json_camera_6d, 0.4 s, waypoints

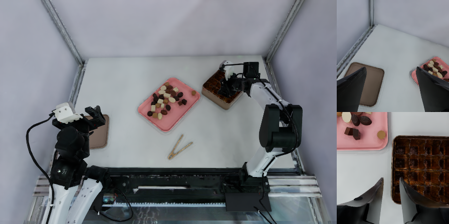R 260 -113 1005, -57 -15 81, 66 -66 35, 25. L -311 -2 767, -23 -81 54, 94 -33 -9, 90. Camera 957, -3 -50 -87
{"right": {"position": [0.260, -0.113, 1.005], "rotation": [-0.482, -0.734, -0.479, 0.664, -0.662, 0.346], "gripper": 0.025}, "left": {"position": [-0.311, -0.002, 0.767], "rotation": [-0.246, -0.488, -0.838, 0.941, -0.328, -0.085], "gripper": 0.090}}

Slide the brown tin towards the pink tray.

{"right": {"position": [0.246, -0.099, 1.061], "rotation": [-0.472, -0.764, -0.440, 0.684, -0.632, 0.364], "gripper": 0.024}, "left": {"position": [-0.311, -0.002, 0.767], "rotation": [-0.246, -0.487, -0.838, 0.941, -0.328, -0.085], "gripper": 0.090}}
